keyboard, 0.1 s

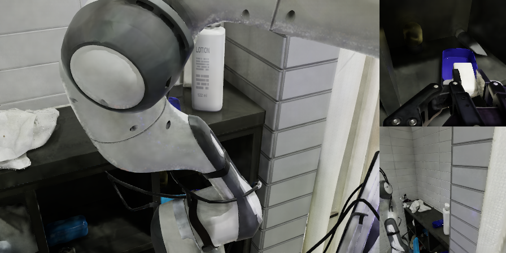R 21 668 736, -1 34 94, 100 -1 1, 26. Camera 738, 0 51 86, 100 0 0

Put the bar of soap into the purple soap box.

> f2 w7 x26
